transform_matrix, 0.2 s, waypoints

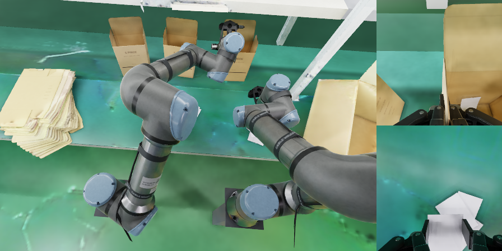R 390 -333 74, 0 -1 -100, 25 -97 1, 52. L 742 -154 218, 71 2 -70, 3 -100 0, 3. Camera -120 -22 955, 47 1 -88, 7 -100 2
right matrix: 0.967 0.254 0.001 0.390 0.254 -0.967 -0.009 -0.333 -0.002 0.009 -1.000 0.074; gripper: 0.052
left matrix: 0.703 0.032 0.711 0.742 0.021 -0.999 0.024 -0.154 0.711 -0.002 -0.703 0.218; gripper: 0.003

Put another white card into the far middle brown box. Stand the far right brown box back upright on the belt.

right matrix: 0.967 0.255 0.003 0.390 0.255 -0.967 -0.005 -0.333 0.002 0.006 -1.000 0.075; gripper: 0.042
left matrix: 0.703 0.034 0.710 0.744 0.021 -0.999 0.027 -0.153 0.711 -0.004 -0.703 0.216; gripper: 0.000
